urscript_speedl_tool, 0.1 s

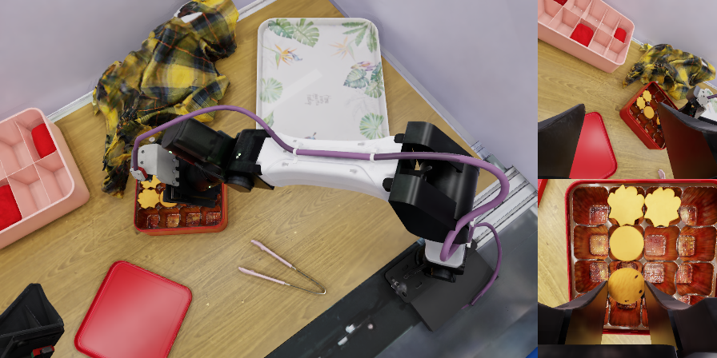R -165 670 181, -69 73 -6, -8 1 100, 41. L -323 462 -37, -58 27 77, 60 -50 63, 84. Camera 752, -1 96 29, 100 1 0

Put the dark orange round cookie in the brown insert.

speedl(in_tool([-0.004, -0.003, 0.008, 0.03, -0.02, 0.02]), a=5) # right
rq_move(161) # right
speedl(in_tool([0.000, 0.000, 0.000, 0.00, 0.00, 0.00]), a=5) # left
rq_move(0) # left
